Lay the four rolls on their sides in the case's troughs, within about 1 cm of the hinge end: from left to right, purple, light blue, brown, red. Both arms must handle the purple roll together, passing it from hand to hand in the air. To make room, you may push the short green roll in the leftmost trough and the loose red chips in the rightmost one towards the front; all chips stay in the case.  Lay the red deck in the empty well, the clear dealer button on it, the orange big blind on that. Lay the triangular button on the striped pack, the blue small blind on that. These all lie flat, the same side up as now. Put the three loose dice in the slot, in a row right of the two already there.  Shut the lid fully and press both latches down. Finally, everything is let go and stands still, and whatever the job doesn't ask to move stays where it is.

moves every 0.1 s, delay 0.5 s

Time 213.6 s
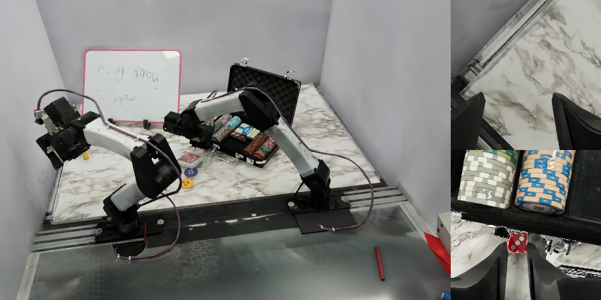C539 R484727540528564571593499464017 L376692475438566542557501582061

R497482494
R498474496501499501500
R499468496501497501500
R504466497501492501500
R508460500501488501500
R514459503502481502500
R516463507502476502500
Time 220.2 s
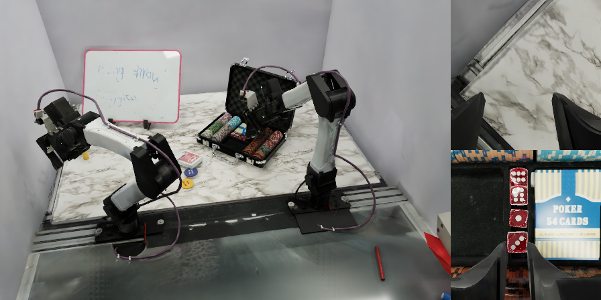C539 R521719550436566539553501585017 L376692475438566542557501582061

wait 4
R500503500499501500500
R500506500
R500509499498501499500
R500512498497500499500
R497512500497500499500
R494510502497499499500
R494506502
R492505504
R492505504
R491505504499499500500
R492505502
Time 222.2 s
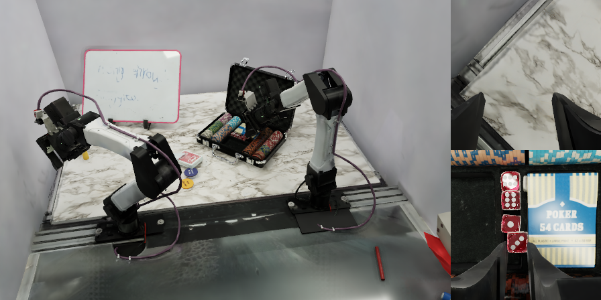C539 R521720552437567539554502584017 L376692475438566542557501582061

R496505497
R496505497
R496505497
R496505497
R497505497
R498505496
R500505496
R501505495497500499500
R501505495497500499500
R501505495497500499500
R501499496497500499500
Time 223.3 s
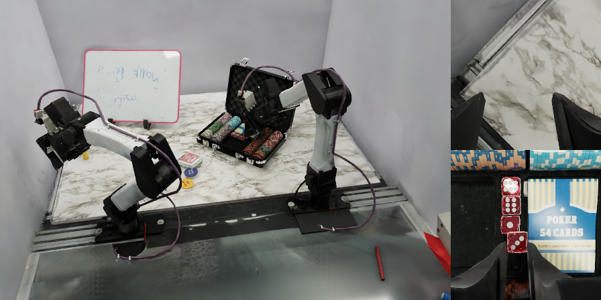C539 R520720552436566539553501585017 L376692475438566542557501582061

R501494495497500499500
R503491495497500499500
R505489496
R505490497
R505491498
R504491499
R504491499
R504491499
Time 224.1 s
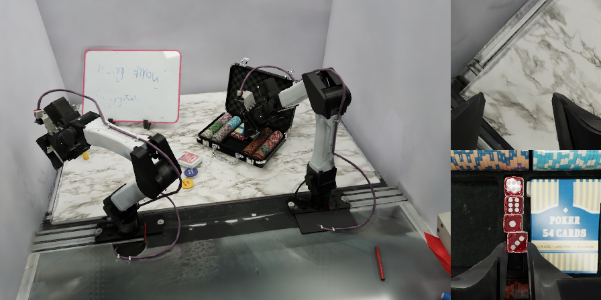C539 R519720552437567538553502585017 L376692475438566542557501582061

R504491499
R504491499
R504491500
R502490503
R499488505504500502500
R497489506504500502500
R497492506504500502500
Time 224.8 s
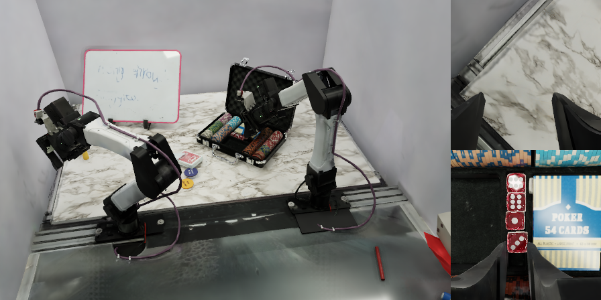C539 R520721551437569536552503585017 L376692475438566542557501582061

R497494506503500502500
R497495506503500502500
R497495506503500502500
R497496506503500502500
R498496505
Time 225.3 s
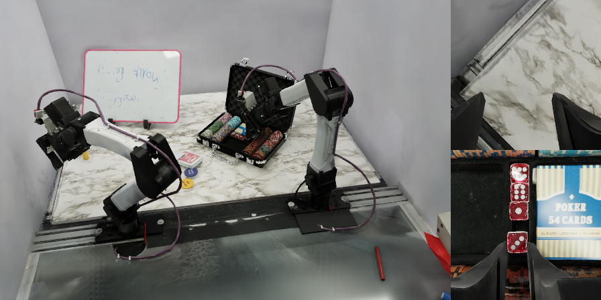C539 R521720549438570535553504585017 L376692475438566542557501582061

R499497504
R500499502
hold
hold
hold
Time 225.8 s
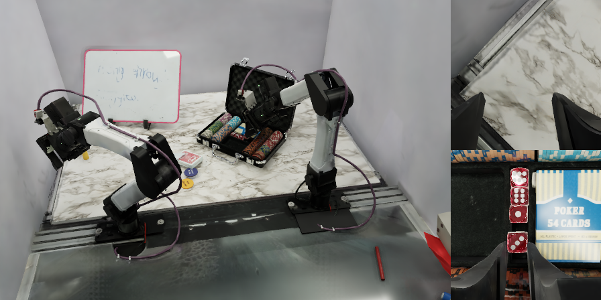C539 R520719550437569536552503585017 L376692475438566542557501582061

hold
hold
R500503499499500499500
R500506499498500499500
R500508498497500499500
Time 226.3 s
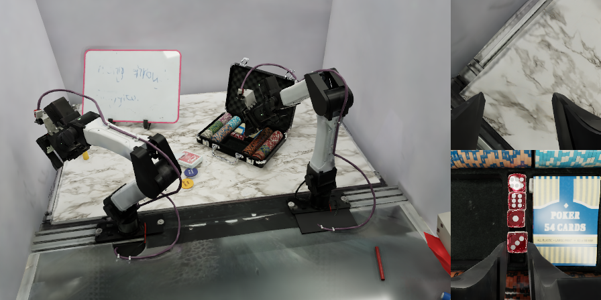C539 R520718551436568537552502585017 L376692475438566542557501582061

R501510498497500498500
R501512498496500498500
R501515497496500498500
R501514497496500498500
R501513497496500498500
R501512497496500498500
R501511498496500498500
R501511498496500498500
R501511498497500498500
R501510497497500498500
R501506497
R501505497
R501505497
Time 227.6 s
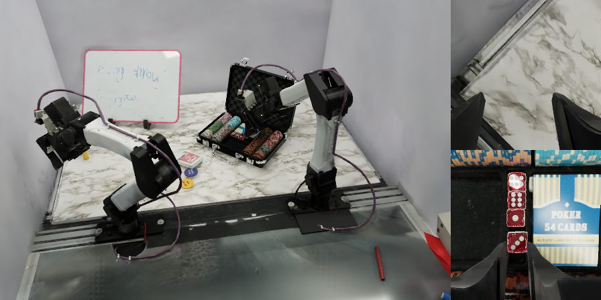C539 R520719551437568537553503585017 L376692475438566542557501582061

R501505497
R502505497
R502505497
R502505497
R502505497
R502505497
R503505498
R503504498
R502503497
R500502497499500499500
R500502496
R501502497
R501502497
R501502497
R501502497
R501502497
R501502497
R501502497
R501502497
R501502497
R501502497
R501502497
R501502497
R501502497
R501502497
R500501496
R500501496499499500500
R499502496
R498502495
R498502495
R498502495
R498501495
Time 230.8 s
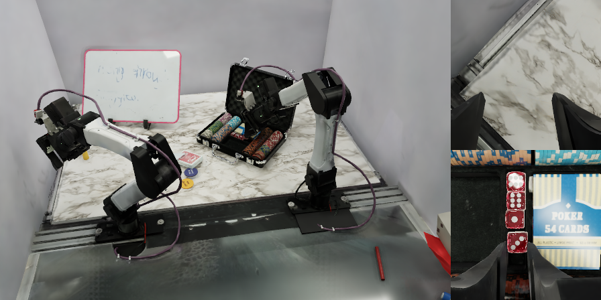C539 R520720551437569536552504585017 L376692475438566542557501582061

R499502495
R499502495
R499502495
R499502495
R499502495
R498502495
R498502495
R499502495
R499502495
R500497498501500501500
R502493501502501502500
R502492501502501502500
R501491500502500502500
R501492501502500502500
R501492501502500502500
R500492503503500503500
R497488507505500505500
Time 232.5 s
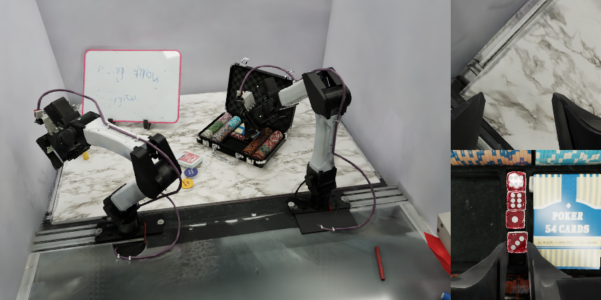C539 R520720551438569536553503585017 L376692475438566542557501582061

R496488508505500505500
R495487508506499505500
R494485509506499505500
R494485509506499505500
R494485509506499506500
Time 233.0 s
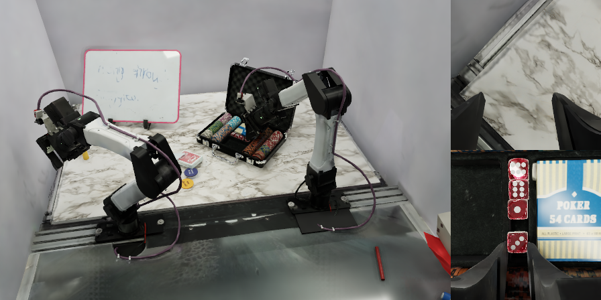C539 R521722549440572535553504584017 L376692475438566542557501582061

R494485509506499505500
R494486508505499505500
R495489506504499504500
R497493504502500503500
R498497503
hold
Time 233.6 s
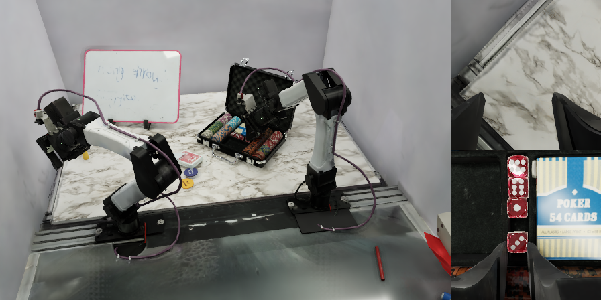C539 R521722549440571535553504584017 L376692475438566542557501582061

hold
hold
hold
R501502500
R501504500499500499500
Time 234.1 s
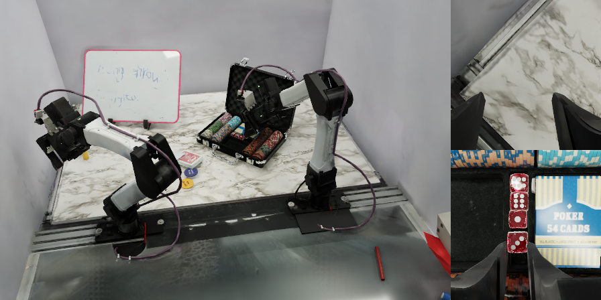C539 R520719550436567537552503585017 L376692475438566542557501582061

R501506499
R501508499498500498500
R501510499498500498500
R501512499497500498500
R501511498497500498500
R501511499497500498500
R501509499
R501509499
R501508499
R501508499
R501507499
R501504500
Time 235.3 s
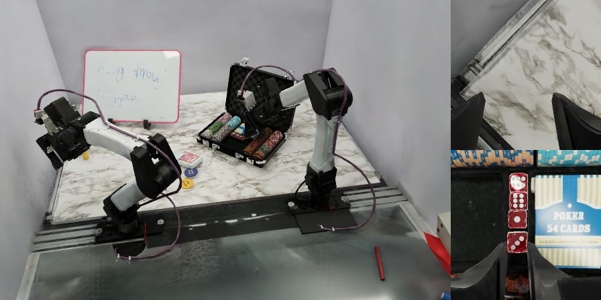C539 R520720550436568537553503585017 L376692475438566542557501582061

hold
hold
hold
R500500501
R499500501
R499501502
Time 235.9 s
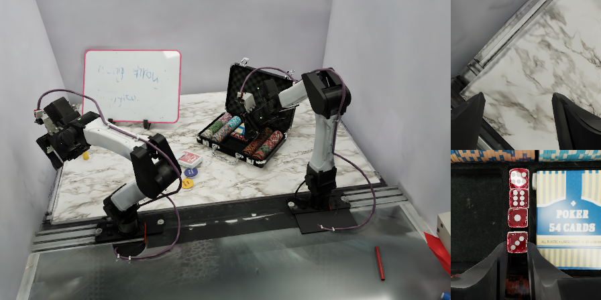C539 R520722550437569536553504585017 L376692475438566542557501582061

R498500502
R498500502
R498499502
R498498502
R499498501
R499498501
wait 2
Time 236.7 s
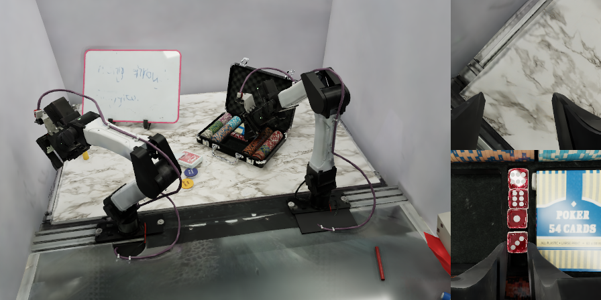C539 R520723550437569535553505585017 L376692475438566542557501582061

R500499501500500500514
R500500501500500500508
R500500501500500500506
hold
hold
hold
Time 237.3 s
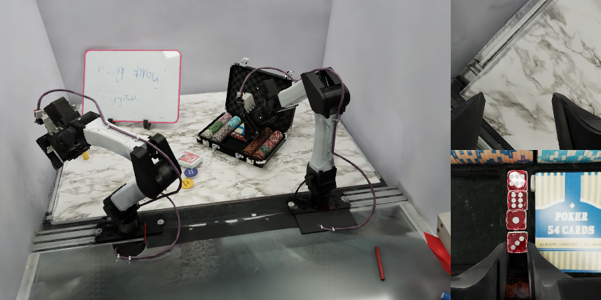C539 R520722551437569535553504585018 L376692475438566542557501582061

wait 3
R500494500502500500500
R500488501503500501500
R496479500506499502500
R492471499508498503500
R480467493509495503500
R467467486508492502500
R471477486506492501500
R469485483503492500500
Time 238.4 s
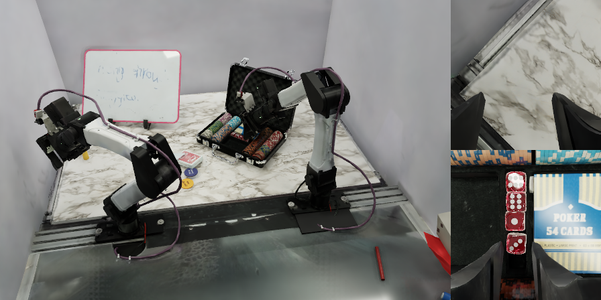C539 R519722551437569536553504585026 L376692475438566542557501582061

R471491482502493498500
R463491479501492498500
R457493475501490498500
R458498475499491497500
R461503475498492496500
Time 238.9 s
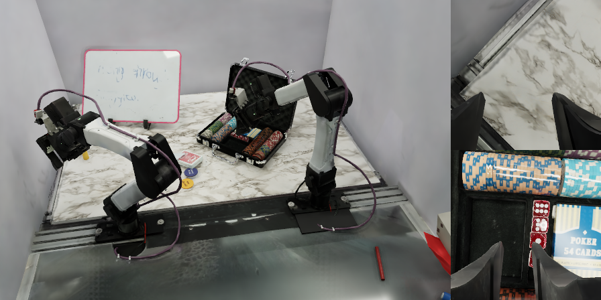C539 R511715548433565535546499589026 L376692475438566542557501582061

R474503482498495496500
R474502482498495497500
R472501481498494497500
R463500478499492496500
R470501480499493497500
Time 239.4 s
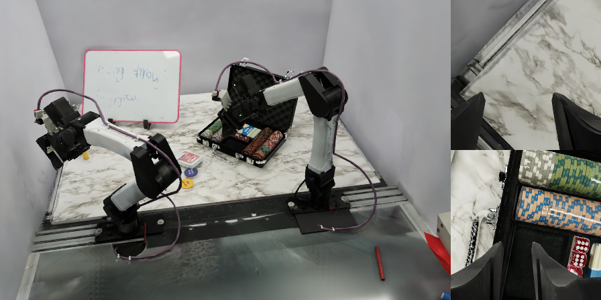C539 R497712540430566527534496594026 L376692475438566542557501582061

R472501480499493497500
R473502480498494496500
R465501477498492496500
R471501479499493497500
R473503477498493497500
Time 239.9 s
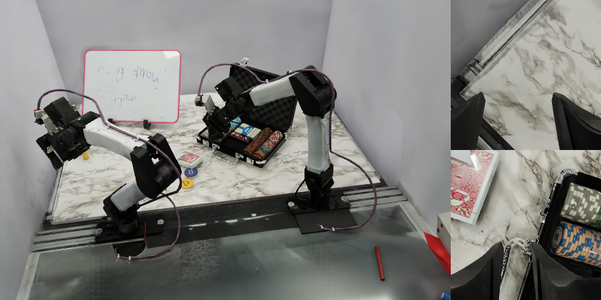C539 R484713533431569519523496597026 L376692475438566542557501582061

R473503478498493496500
R465502477499492496500
R472501479499493497500
R474503476499492496500
R474503477498492495500
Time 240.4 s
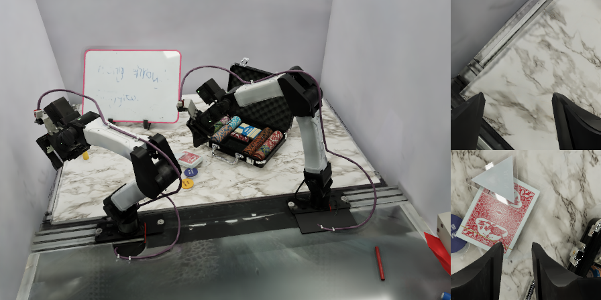C539 R471713526431572512513496599026 L376692475438566542557501582061

R465502476499491495500
R474503478499492496500
R476504475499491495500
R476504476499491494500
R469502477499490495500
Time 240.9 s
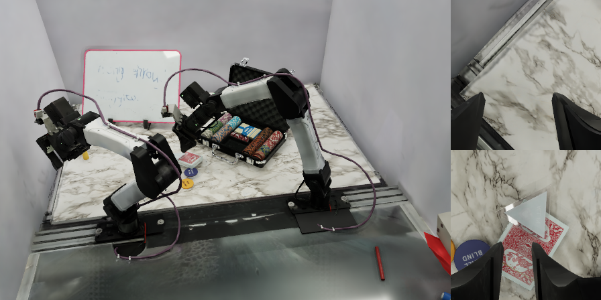C539 R460713519433574504504497600026 L376692475438566542557501582061

R476503477500491496500
R484506476499491495500
R488506479499492495500
R485503483499492496500
R487503483499493497500
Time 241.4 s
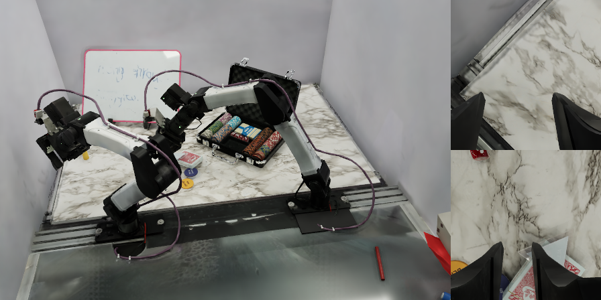C539 R446713513435576498495498600026 L376692475438566542557501582061

R491504482499493496500
R495504482499493496500
R494502484499493497500
R495502485499494497500
R495502486499494498500
